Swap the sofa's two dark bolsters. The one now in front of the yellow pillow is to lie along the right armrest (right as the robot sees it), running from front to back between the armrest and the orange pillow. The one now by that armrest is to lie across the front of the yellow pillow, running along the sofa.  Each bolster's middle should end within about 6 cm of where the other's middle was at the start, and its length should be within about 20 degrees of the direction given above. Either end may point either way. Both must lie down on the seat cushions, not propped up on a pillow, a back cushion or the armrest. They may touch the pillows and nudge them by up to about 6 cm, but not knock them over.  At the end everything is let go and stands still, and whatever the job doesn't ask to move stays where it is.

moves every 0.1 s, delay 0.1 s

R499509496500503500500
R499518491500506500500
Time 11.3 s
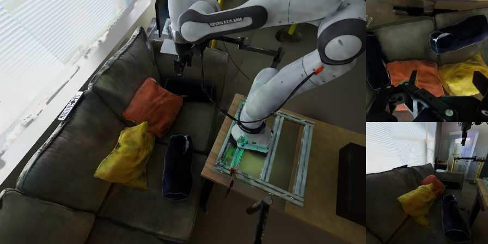C556 R503657422506600494458497409090e606572373

R497530485501510501500
R495539479501513501500
R494544476501514501500
R496532481501511501500
R496532482501512502500
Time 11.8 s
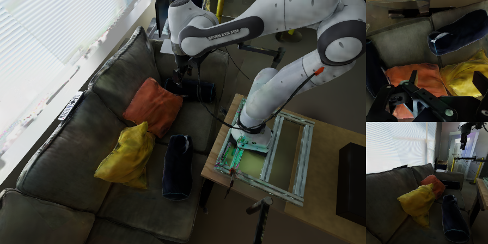C556 R503669416506600494447498415090e605572373

R495533481501513502500
R494539478501515502500
R496530482500511502500
R495532481500511501500
R494534480500513502500
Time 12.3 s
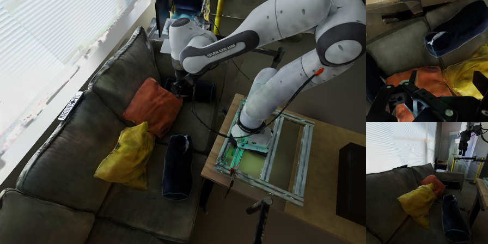C556 R502681410504600494437498423090e603571372

R493540477501515502500
R495531482501511501500
R496533481501511501500
R495534480500513501500
R494539477500514501500
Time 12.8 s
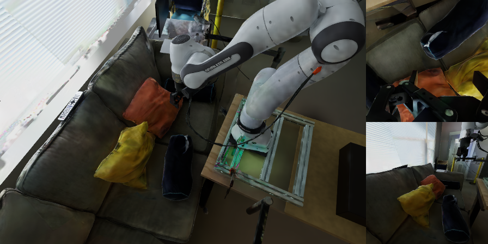C556 R500694404502600495426499432090e598570373

R496531481500511501500
R496533481500511500500
R495535480500513501500
R494540476500515501500
R495532480500511501500
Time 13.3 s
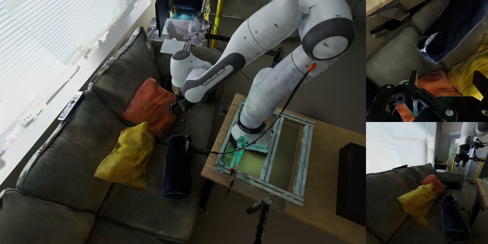C556 R499706397501600496417498444090e589568376

R496534480500511500500
R495536479500513500500
R494541476500515500500
R496532480500511500500
R496535480500512500500
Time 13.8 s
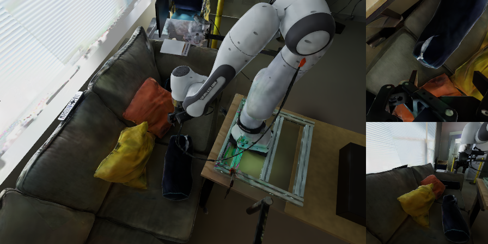C556 R499719391501600497411499455090e575568379

R495537480500513500500
R494542479500514500500
R496533484500510500500
R495536483499511500500
R493537481500513500500
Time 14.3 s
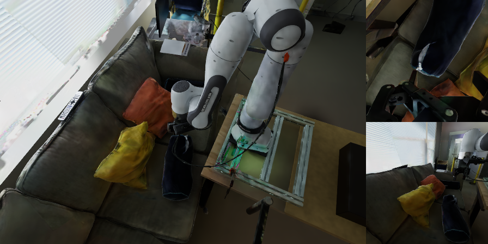C556 R498731384500600498405499467090e559571385

R491542479500515500500
R493534483499511500500
R493537481499511499500
R492539481500512500500
R490543479501514500500
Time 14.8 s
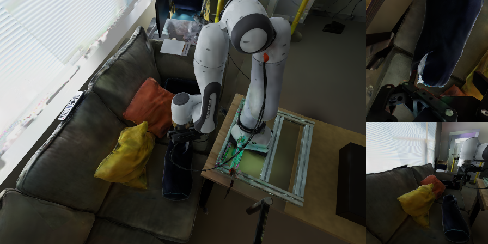C556 R497743378500600498402499482090e543578387

R492534483501510500500
R492536483501510499500
R491536486501511500500
R491535487501512500500
R492534487501511500500
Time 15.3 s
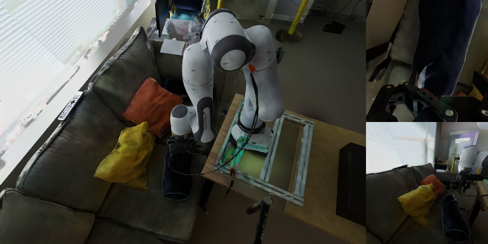C556 R496755371500600498400500494090e530587381

R493526490501509500500
R493522493501507501500
R493518495501507501500
R493515495501506501500
R494513495501506501500
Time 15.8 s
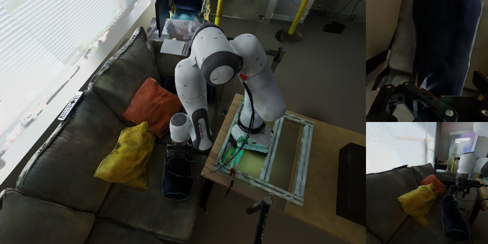C556 R496763368501600498400501502090e523595376

R494512495501505501500
R495511496501505501500
R495511496502505501500
R495510497502505501500
R495508497501504501500
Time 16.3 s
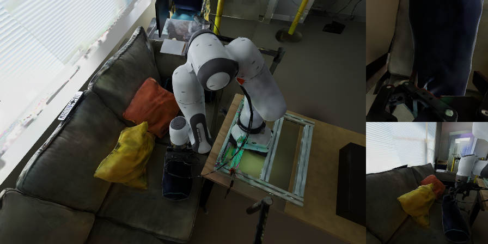C556 R495767366501600499400501506090e521598374

R496505498
R496503500
R496502501
R496501501
R496501501
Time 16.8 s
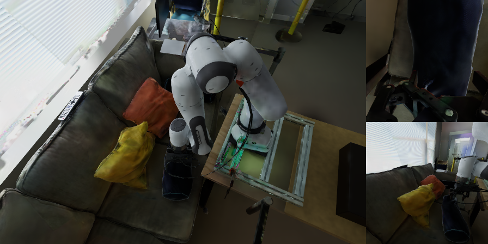C556 R495768366500600499400500507090e520600373

R497501501
hold
hold
hold
hold
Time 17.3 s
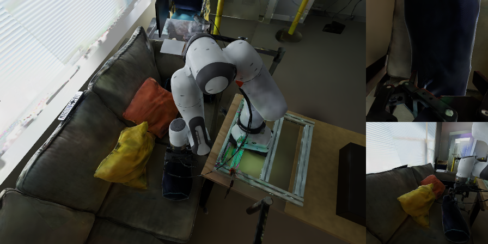C556 R494768366500600500400500509090e519600373

hold
hold
R497514500
R494529501
R493537501
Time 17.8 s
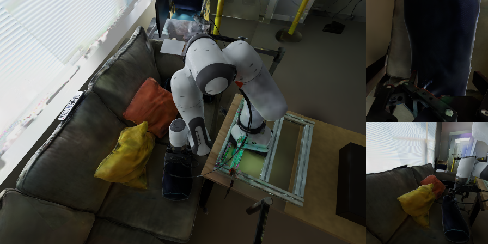C556 R494770366500600500400500509090e518603372

R494544501
R495543501
R495538500
R495532500
R495525500
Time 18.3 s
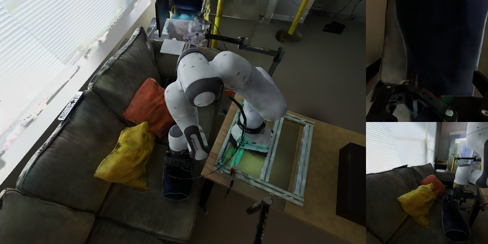C556 R493783366500600500401500510090e511614371

R496517500
R497513500
R497511500
R498511500
R498511500
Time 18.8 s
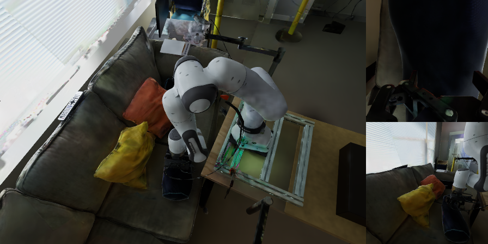C556 R492789366500600500401500511090e508621370

R499511500
R499510500
R499507500
R499504500
R499502500
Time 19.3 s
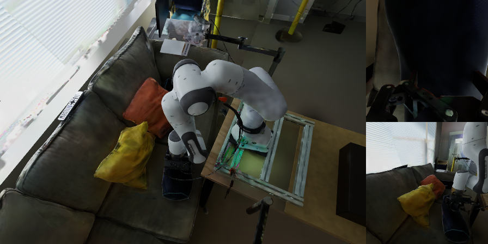C556 R492792366500600500401500511090e507623370

hold
hold
hold
R501500499500499500460
R501500499500499500460
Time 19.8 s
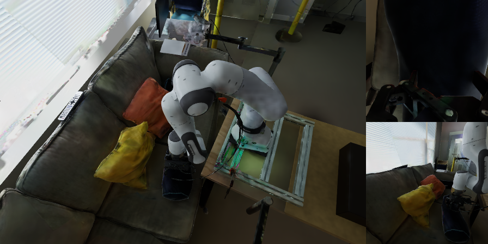C556 R491792366500600500400500509087e507624370

R501500499500500500460
R501500499500500500460
R501500499500500499460
R501500499500500499460
R500500499500500500460
